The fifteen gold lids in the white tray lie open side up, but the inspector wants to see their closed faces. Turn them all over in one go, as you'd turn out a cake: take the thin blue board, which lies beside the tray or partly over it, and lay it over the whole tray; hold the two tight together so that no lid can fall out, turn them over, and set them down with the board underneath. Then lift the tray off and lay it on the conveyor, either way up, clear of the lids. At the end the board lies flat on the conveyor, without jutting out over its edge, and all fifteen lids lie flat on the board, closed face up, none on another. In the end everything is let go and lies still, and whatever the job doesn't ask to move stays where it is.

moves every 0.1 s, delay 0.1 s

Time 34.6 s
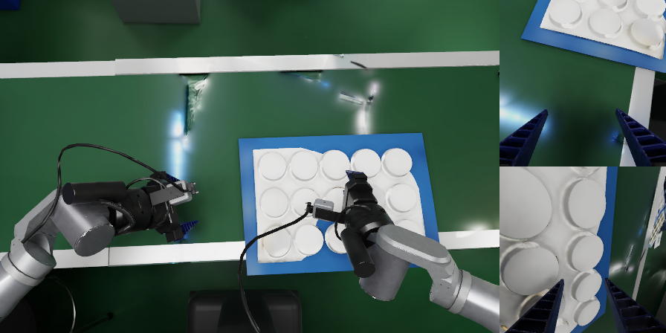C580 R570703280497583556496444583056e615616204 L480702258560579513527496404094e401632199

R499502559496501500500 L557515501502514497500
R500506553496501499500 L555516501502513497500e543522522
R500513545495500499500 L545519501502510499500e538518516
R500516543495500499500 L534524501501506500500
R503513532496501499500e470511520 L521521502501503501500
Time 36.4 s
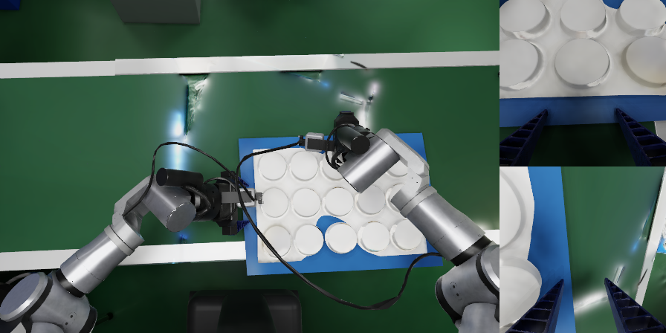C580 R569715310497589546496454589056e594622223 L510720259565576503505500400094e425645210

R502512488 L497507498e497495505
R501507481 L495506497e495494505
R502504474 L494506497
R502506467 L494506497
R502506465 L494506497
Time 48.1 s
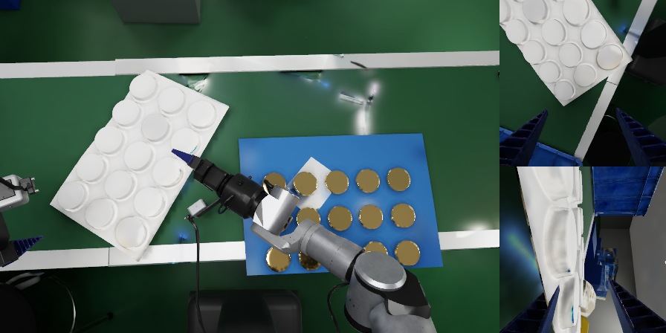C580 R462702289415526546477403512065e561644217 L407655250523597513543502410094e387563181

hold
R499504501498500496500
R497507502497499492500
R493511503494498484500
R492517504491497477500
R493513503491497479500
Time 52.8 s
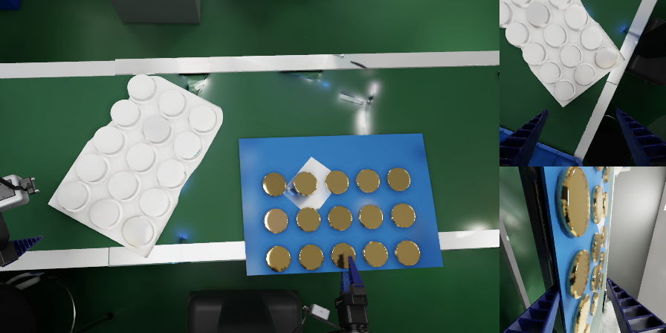C580 R573716224496535593498406535060e607638152 L407655250523597513543502410094e387563181

R498483517
R498489524
R499493532
R498496533
R498496534
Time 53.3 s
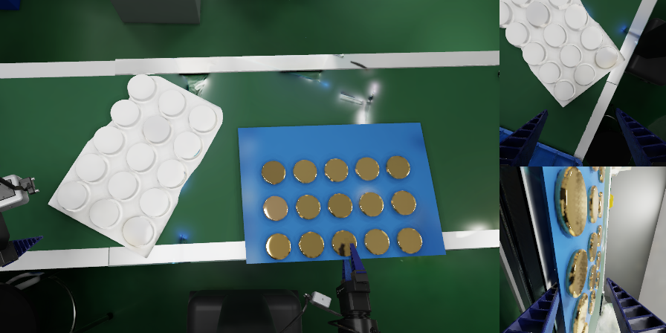C580 R573712235496536593498407536060e610636155 L407655250523597513543502410094e387563181

R498496534
R498497525500500501500e499503506
R498498515498500500500e501500502
R500502502489501500500
R500503496483500500500
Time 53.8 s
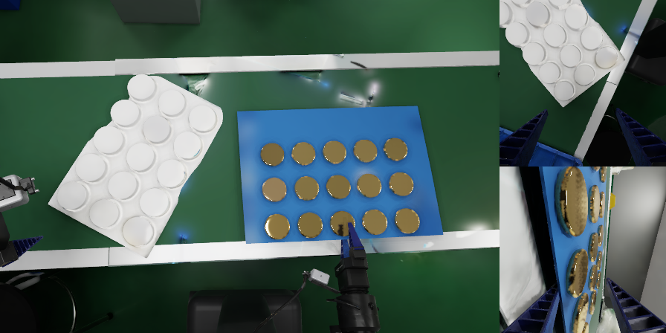C580 R573713244497543590497410543060e611635159 L407655250523597513543502410094e387563181

R498499490485500500500
R497499485489500500500
R498493481492500501500
R500488478494500500500
R500477474495500500500
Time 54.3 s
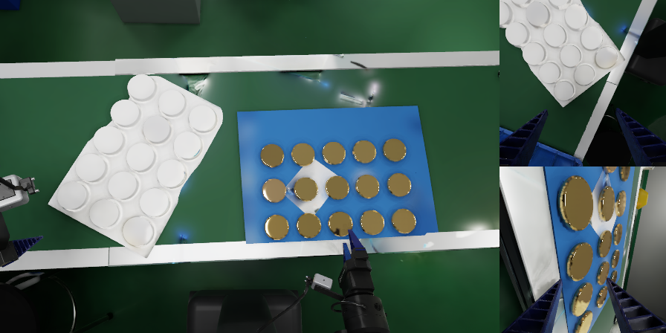C580 R573711236497560580497420560060e617627159 L407655250523597513543502410094e387563181

R500468470495500501500
R499472476497500501500
R498482483e505483489
R499492491e501492492
R500497497
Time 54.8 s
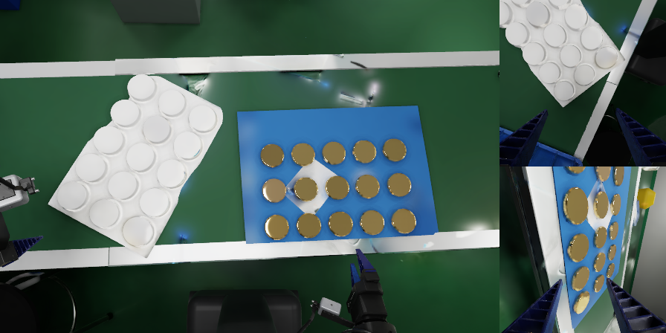C580 R573700226497564577498423564060e622617156 L407655250523597513543502410094e387563181

hold
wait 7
R500500500499500500495
hold
hold
hold
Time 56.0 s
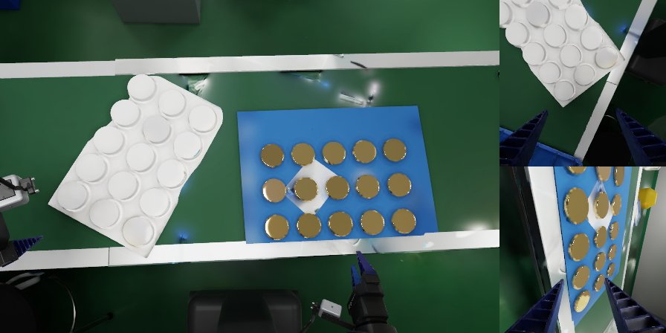C580 R573700226497564577498423564056e622617155 L407655250523597513543502410094e387563181

hold
hold
hold
hold
hold
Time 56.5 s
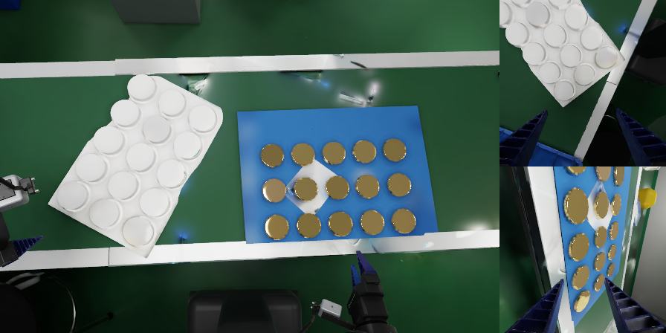C580 R573700226497564577498423564056e622617155 L407655250523597513543502410094e387563181

done
